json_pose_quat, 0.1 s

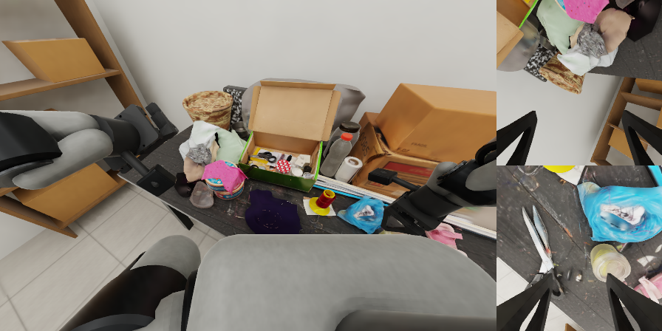R 213 -312 146, 1 2 -100, 47 -88 -1, 57. L 325 267 324, 79 0 -61, -35 82 -46, 89. Base. Camera 63 60 508, 70 1 -71, 0 -100 -1
{"right": {"position": [0.213, -0.312, 0.146], "rotation": [0.007, -0.970, -0.244, -0.009], "gripper": 0.057}, "left": {"position": [0.325, 0.267, 0.324], "rotation": [0.422, -0.270, 0.855, -0.134], "gripper": 0.089}, "base": [0.000, 0.000, 0.000]}

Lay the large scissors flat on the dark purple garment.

{"right": {"position": [0.183, -0.303, 0.140], "rotation": [0.011, -0.974, -0.224, -0.005], "gripper": 0.058}, "left": {"rotation": [0.421, -0.270, 0.856, -0.133]}}
